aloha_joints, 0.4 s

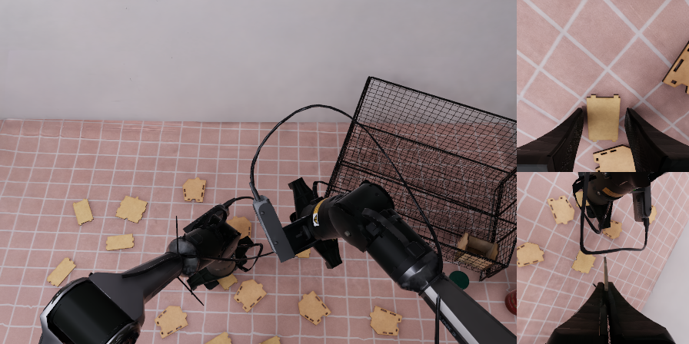R joints 35 90 -81 3 61 -84, 299 -63 220, 30 25 -92, 82 43 38, 2. L joints -39 113 -68 -1 48 -77, 279 76 13, 0 1 -100, 62 -79 -1, 43. Camera 18 8 939, 47 0 -88, 0 -100 1
[-0.685, 1.978, -1.193, -0.016, 0.840, -1.346, 0.43, 0.604, 1.568, -1.406, 0.054, 1.070, -1.462, 0.02]

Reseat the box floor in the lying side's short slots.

[-0.682, 1.961, -1.206, -0.020, 0.874, -1.341, 0.22, 0.604, 1.568, -1.406, 0.054, 1.070, -1.462, 0.00]
